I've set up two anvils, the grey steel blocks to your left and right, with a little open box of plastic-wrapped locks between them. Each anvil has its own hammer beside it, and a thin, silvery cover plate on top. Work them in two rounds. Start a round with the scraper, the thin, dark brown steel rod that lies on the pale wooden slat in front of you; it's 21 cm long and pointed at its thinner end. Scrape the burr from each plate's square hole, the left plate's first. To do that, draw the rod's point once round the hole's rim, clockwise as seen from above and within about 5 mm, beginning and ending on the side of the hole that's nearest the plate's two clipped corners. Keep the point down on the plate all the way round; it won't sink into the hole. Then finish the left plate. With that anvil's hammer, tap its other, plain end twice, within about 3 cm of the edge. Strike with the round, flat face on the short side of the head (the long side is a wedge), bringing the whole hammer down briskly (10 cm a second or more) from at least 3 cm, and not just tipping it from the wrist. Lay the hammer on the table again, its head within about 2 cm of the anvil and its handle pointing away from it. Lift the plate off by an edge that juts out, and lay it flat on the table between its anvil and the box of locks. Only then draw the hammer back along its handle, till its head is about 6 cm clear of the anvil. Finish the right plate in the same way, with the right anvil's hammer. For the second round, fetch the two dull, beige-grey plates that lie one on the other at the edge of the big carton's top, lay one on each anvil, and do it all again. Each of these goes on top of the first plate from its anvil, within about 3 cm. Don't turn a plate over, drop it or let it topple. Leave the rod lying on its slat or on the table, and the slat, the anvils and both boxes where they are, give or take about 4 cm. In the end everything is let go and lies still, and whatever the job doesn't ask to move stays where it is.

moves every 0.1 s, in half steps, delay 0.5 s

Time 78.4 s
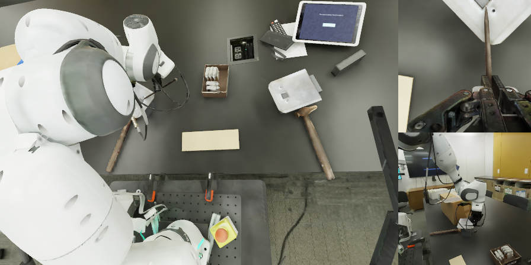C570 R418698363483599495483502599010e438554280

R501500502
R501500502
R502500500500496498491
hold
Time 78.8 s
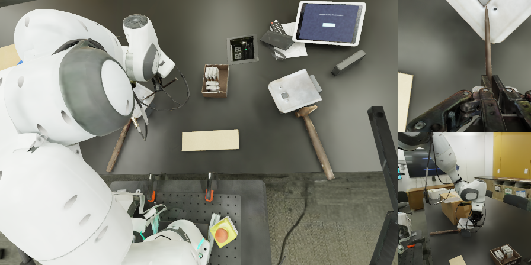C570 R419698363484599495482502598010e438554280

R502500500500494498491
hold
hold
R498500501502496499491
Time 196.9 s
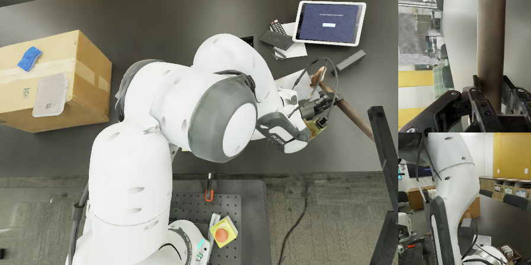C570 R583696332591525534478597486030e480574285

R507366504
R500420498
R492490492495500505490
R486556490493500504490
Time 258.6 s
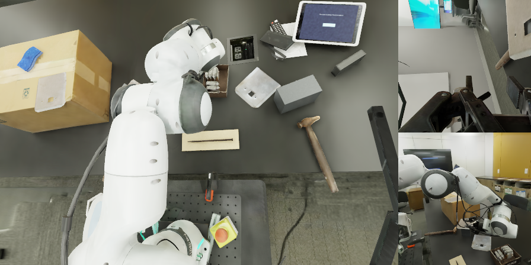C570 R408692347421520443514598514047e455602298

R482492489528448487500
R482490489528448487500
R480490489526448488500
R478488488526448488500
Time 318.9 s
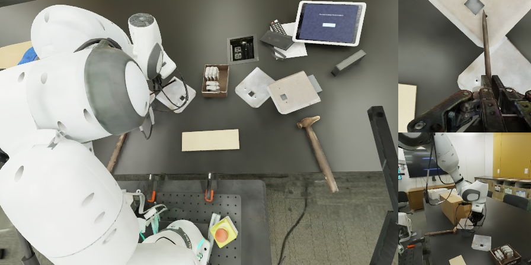C570 R418698363479598494491504600010e443555281

R500498498
hold
hold
hold
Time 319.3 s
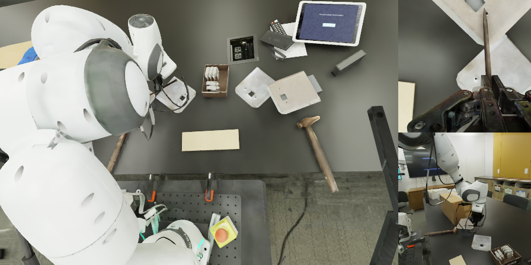C570 R419698363481598495489503599010e443555281

hold
hold
hold
hold
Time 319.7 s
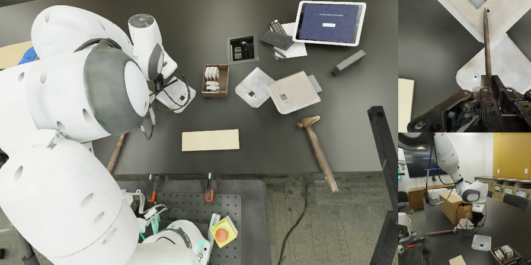C570 R419698363481598495487503599010e443555281

hold
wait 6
R500500502500498500491
hold
R501500502502496499491
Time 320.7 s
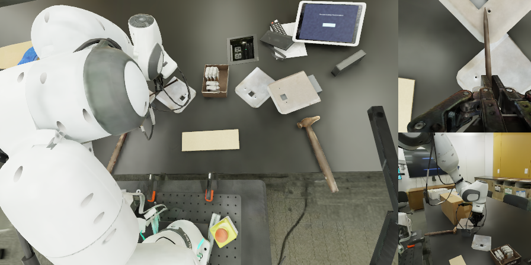C570 R419698363481598494487503599010e443555281

hold
R503500503502496499491
R503502503503494497491
R506502501503494497491
R506502501503494497491
R508502502503494495491
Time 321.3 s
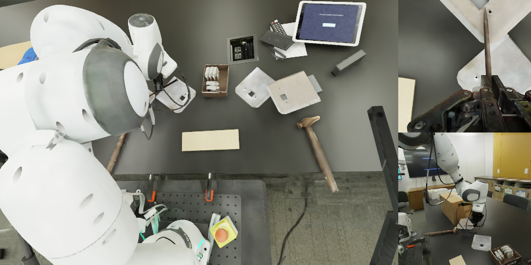C570 R419698363481598494486503599010e443555281

R508502502503494495491
R510502502503494495491
R512502503503494495491
R512504503504494493491
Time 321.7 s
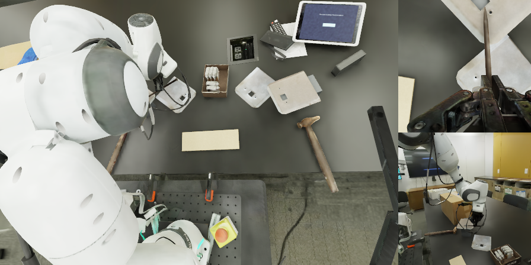C570 R419698363481598494484503599010e443555281

R512504503503494495491
R510502502503496495491
R507502504505496497491
R505502503505496497491
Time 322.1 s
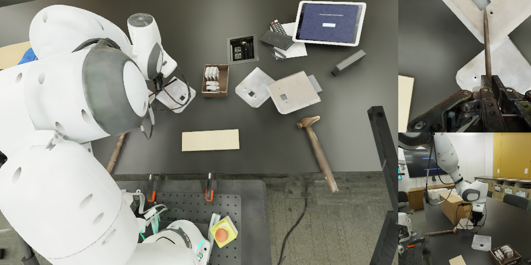C570 R419698363482598494482503598010e443555281

R506504501503496497491
R506504501
R506504501503496497491
R504506501
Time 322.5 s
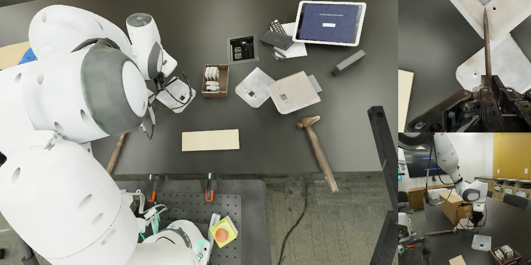C570 R420698363484598495480502598010e443555281

R504506499503494497491
R502506499
R502506499
R502506499
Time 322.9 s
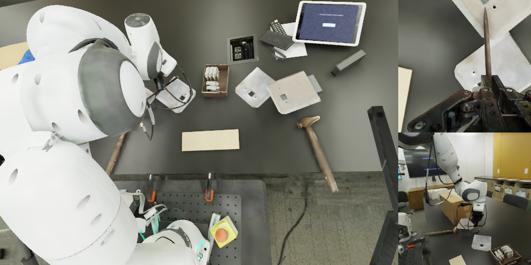C570 R420697364485599495478501598010e442554280

R501506496500496498491
R501508496
R499508496500496498491
R499506496
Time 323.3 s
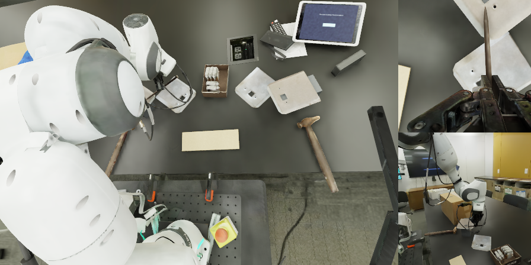C570 R420697364486599496476500597010e442554280

R497504497500496498491
R495504497
R495504497499496498491
R493504496
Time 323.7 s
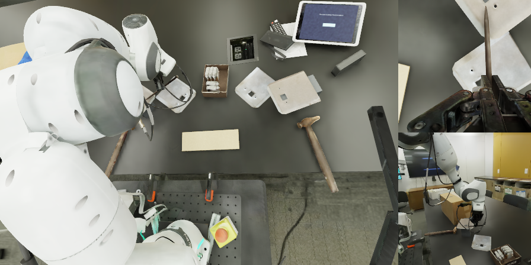C570 R420698364487599497475500597010e442554280

R493504496498496500491
R493504496
R491504496498496500491
R491504496
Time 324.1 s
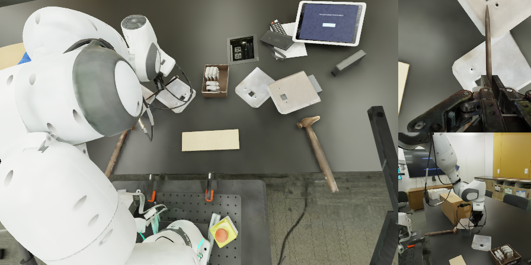C570 R420698364488599497473499596010e441554280

R491504496
R492502498500498500491
R494500500500498498491
R495500503
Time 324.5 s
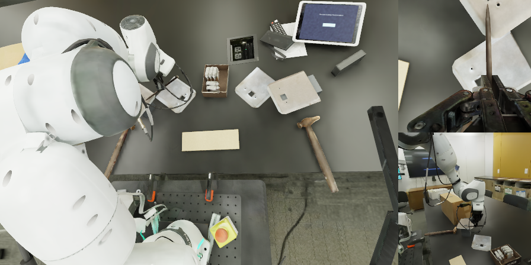C570 R420698364489599497472500596010e441554280

R497500503500498498491
R497500503
R497500503500498498491
R497500503
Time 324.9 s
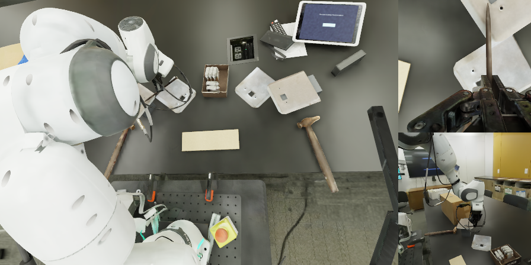C570 R419698363489599497470500595010e440554280

R497500503
R495500503500498498491
R495500503
R496500501
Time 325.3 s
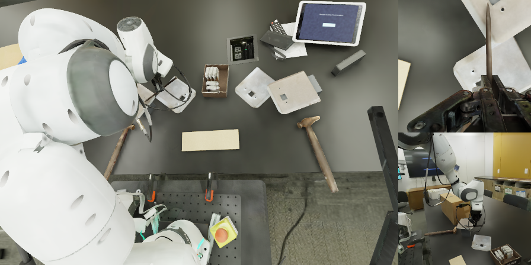C570 R419698363490599497469500595010e440554280

R496500501500498498491
hold
R498500501
R498500501502498499491
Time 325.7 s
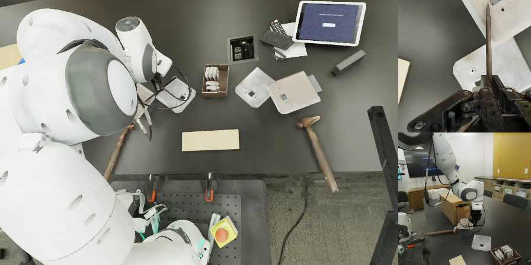C570 R418698363491600497467500595010e439554280

R496500501
R496500501
R496500501
R496500501502498499491
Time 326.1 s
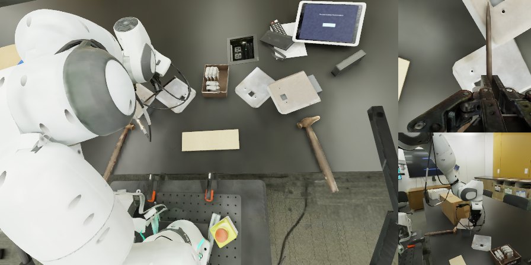C570 R418698363491600497466500594010e439554280

hold
hold
hold
hold
